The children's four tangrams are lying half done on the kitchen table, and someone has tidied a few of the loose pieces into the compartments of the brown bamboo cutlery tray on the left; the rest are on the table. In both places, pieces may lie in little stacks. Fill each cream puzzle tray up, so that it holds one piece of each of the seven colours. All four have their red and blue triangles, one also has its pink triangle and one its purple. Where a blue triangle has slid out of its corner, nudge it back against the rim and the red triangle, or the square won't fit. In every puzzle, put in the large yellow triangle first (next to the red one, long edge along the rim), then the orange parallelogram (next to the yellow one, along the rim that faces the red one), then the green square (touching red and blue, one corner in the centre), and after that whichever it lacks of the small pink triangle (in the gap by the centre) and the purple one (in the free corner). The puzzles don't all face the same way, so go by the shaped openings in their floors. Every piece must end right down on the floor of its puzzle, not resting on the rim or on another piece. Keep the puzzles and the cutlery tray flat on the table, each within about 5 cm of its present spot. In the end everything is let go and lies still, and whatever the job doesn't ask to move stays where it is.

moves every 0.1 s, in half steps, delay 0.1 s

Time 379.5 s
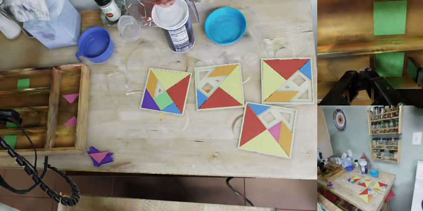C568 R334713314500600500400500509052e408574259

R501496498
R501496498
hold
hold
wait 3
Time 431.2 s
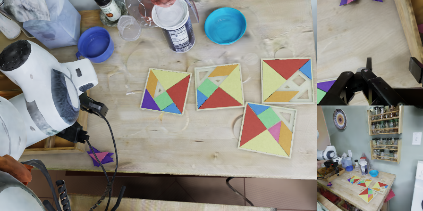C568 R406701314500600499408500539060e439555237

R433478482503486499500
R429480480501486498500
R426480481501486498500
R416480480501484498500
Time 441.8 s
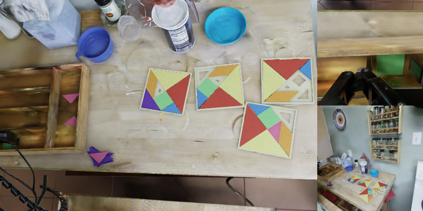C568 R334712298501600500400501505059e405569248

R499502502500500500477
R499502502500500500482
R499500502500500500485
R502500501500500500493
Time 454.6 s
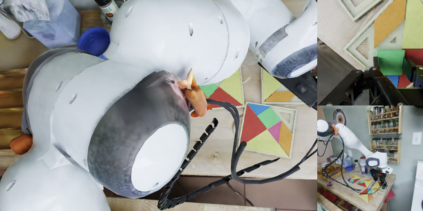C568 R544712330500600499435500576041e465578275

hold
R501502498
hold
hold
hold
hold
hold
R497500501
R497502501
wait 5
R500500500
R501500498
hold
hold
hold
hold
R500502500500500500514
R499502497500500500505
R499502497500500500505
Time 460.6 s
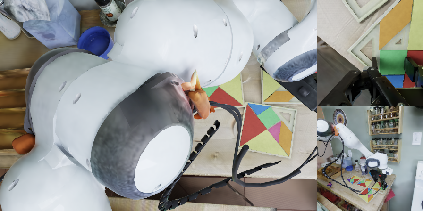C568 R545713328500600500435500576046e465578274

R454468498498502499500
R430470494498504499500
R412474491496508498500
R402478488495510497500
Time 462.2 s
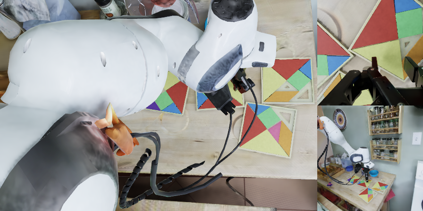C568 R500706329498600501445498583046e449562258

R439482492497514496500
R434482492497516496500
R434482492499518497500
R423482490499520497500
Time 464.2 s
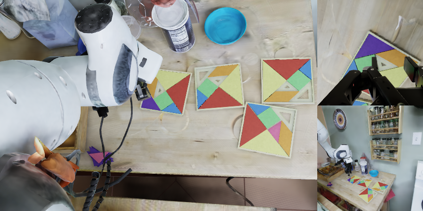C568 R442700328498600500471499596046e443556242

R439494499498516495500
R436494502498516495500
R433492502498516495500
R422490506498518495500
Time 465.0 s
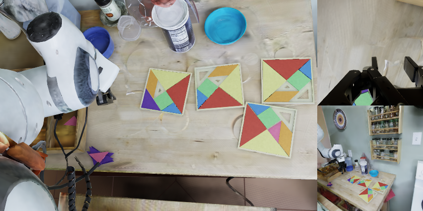C568 R418699327497600501481498598046e439556241

R442498510497514494500
R438502510495514493500
R433504510495516493500
R433504510492516493500
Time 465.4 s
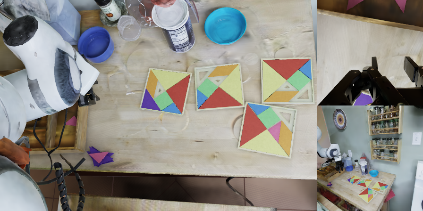C568 R407697327497600503485497599046e437556241

R423504508492516493500
R423504508492516493500
R437506507494514494500
R443506508494514494500
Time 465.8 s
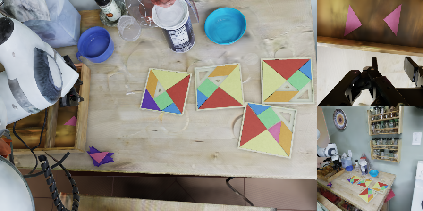C568 R396697328497600503488497599046e433557242

R453508507492514493500
R458506507492512493500
R468506508492512493500
R472508505494510494500
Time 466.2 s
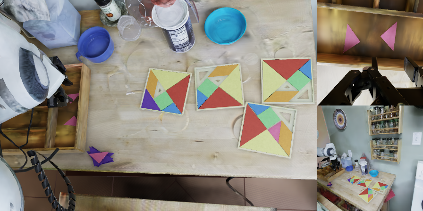C568 R389696328497600503491497600046e430558243

R477508506494510494500
R478508504494510494500
R478508504494510494500
R482508504494510494500
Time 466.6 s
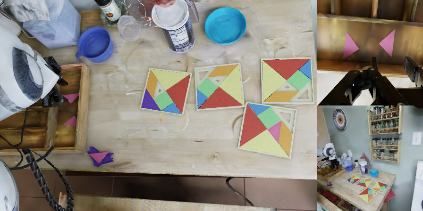C568 R385696328497600503491497600046e428558244

R482508504492510493500
R480508503492510493500
R482506504492510493500
R486508504494508494500
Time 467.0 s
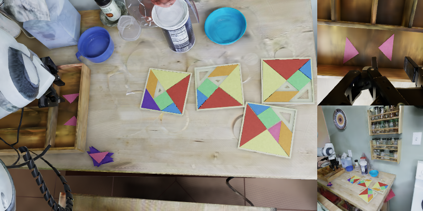C568 R383696328497600502492497600046e427558244

R491508504495508493500
R496508503495508493500
R496508503495508493500
R498508504494508494500
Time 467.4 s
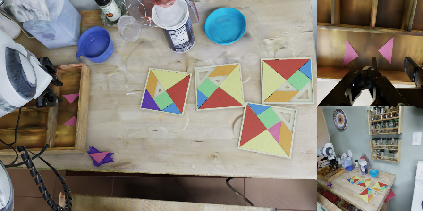C568 R382696328497600502493498600046e427559244

R499508506496506495500
R502506505497504496500
R504504505
R504500502
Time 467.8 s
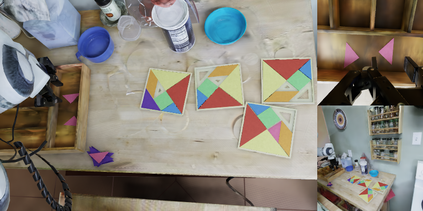C568 R381697328499600500495500600046e425560245

hold
hold
hold
hold
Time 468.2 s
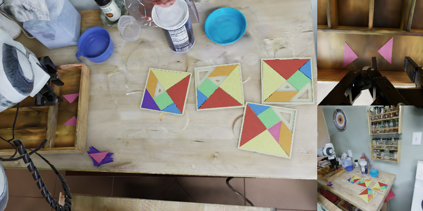C568 R381698329500600500496500600046e424560246

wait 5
R501508498
R502516496
R501534498
R501550498
R500550500
R498552504
R497550505
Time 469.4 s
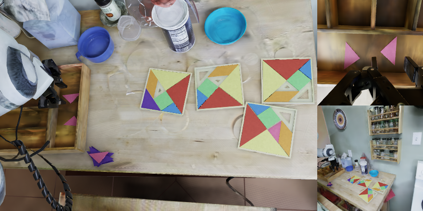C568 R382701328501600499497501600046e422561247

R494546506
R494538506
R494534506
R494532506
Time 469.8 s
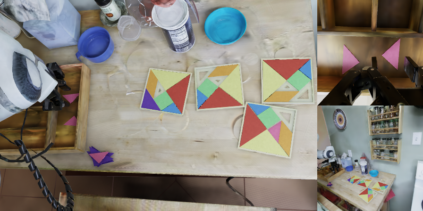C568 R382706328501600499497501600046e420563249

R496532507
R496530507
R498530508
R498528508
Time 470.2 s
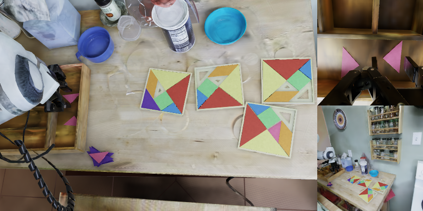C568 R382709328501600499497501600046e418564250

R497524510
R497520510
R497516510
R497514510
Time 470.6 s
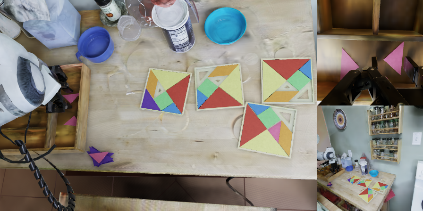C568 R382710327501600499497501600046e418564251

R495514509
R498512508
R500510504
R499506502
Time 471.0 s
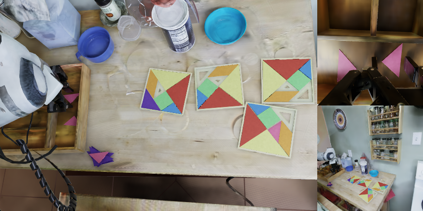C568 R382711328500600500496500600046e417565252

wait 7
R499496502
R501496503500502500500
hold
hold
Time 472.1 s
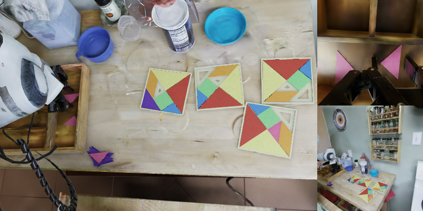C568 R382712329499600500495500600046e417565252

hold
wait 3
R501498498498502499476
R501498498498502499476
R501498498498502499479
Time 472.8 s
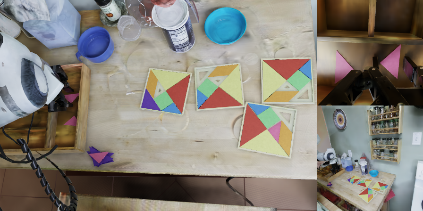C568 R382712329499600500496500600038e417565252

R502500496498502499488
R502500496498502499494
R499500497498502499494
R499492497498500499494
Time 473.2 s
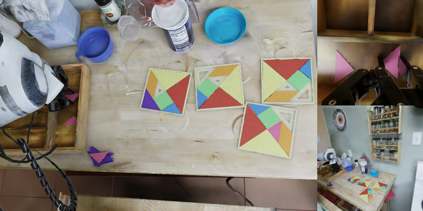C568 R382712329499600500496500600028e417565252

R499486497
R500472500
R501462498
R501450498
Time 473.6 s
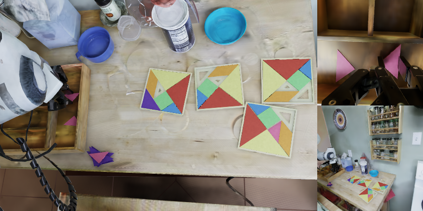C568 R382710329499600499497501600028e418565252

R502442496
R502436496
R502434496
R514438496
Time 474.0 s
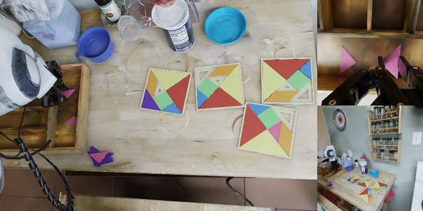C568 R381703329499600498497502600028e422562249

R524444497
R554460497
R577476496
R567490493
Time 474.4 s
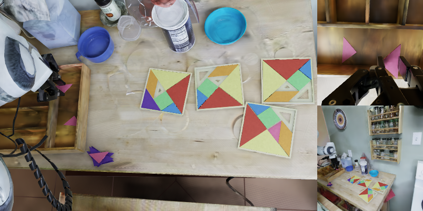C568 R385695330499600499498501600028e427559245

R575500491
R582504492503494499490
R588506493503492499490
R597506498504492500490
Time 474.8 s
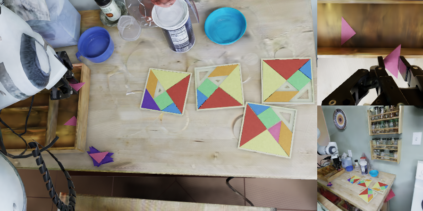C568 R396695330500600497500503600028e431558244

R600506499506492501490
R599506501507492499490
R600506499507492499490
R599506501507492499490
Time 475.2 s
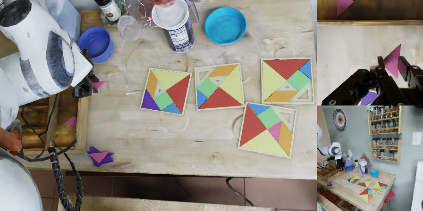C568 R411696331500600497501503600028e435557243

R599506501508490502490
R598506503508490502490
R598508503508490502490
R597508502506492501490
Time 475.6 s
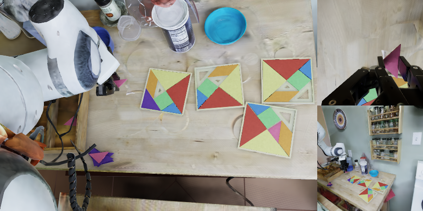C568 R426697331500600497501503600028e439556243

R597510502506492501490
R596512504506492501490
R595514506508492502490
R595516506508492502490
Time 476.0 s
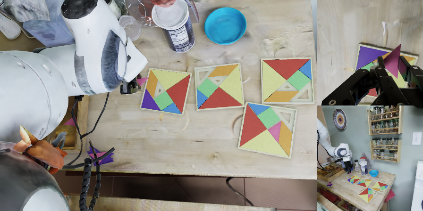C568 R441698331500600497501503600028e442556244

R595520508507494499490
R597524509505494498490
R598526512505494498490
R600528513505494498490
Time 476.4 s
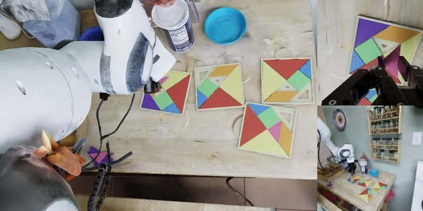C568 R455700331499600497501503600028e444557245

R598526516506492497490
R601524520505492496490
R602524521505492496490
R586520521506494494490
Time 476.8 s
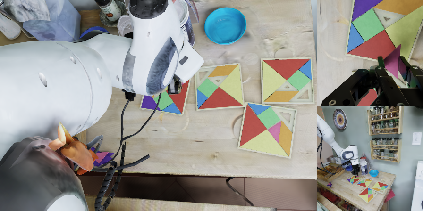C568 R468702331497600498502502600028e444558249

R585520519506494494490
R581520519505494496490
R567518518503492495490
R563518518503492495490
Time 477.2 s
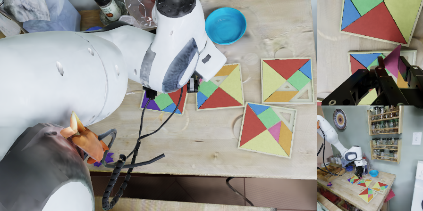C568 R479704331498600499502501600028e445560253

R553518515503492495490
R547518514502492496490
R538516514502492496490
R532516513502494496490
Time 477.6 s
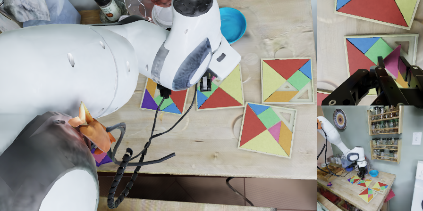C568 R486706332498600499502501600028e445562256

R527516512502494496490
R523518512502492496490
R526518512502492496490
R521516511504492497490
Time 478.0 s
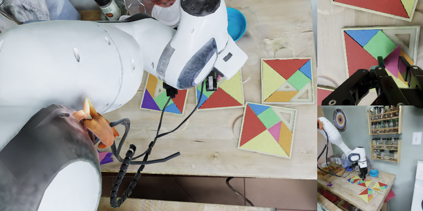C568 R489707332499600499502501600028e446563258

R517518511504494497490
R515520510504494497490
R512518511502494496490
R512516511502492496490
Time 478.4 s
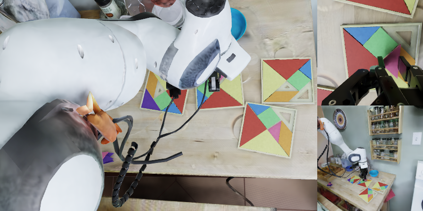C568 R490708332498600499502501600028e446563260

R511512513503492495490
R511510513504492497490
R510510510504494497490
R510510510504494497490
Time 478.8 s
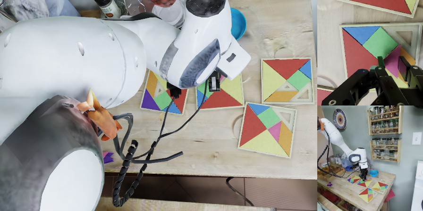C568 R491709333498600498502502600028e446564261

R511508508503494495490
R508506507
R503504504
hold
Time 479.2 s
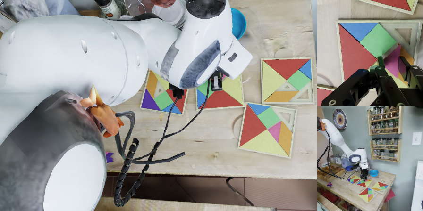C568 R492710334500600500499500600028e446565262

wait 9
R501504498
R501510498
R501510498
R501512498
R499516497
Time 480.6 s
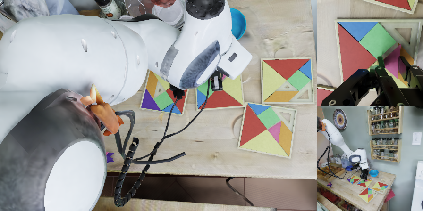C568 R492710334500600500499500600028e446565262

R498514499
R498512499
R497510501
R497508501
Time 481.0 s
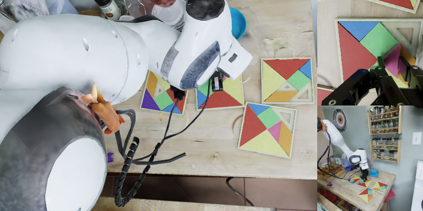C568 R492711334501600499498501600028e446565263

R497508501
R497508501
R498506499
hold
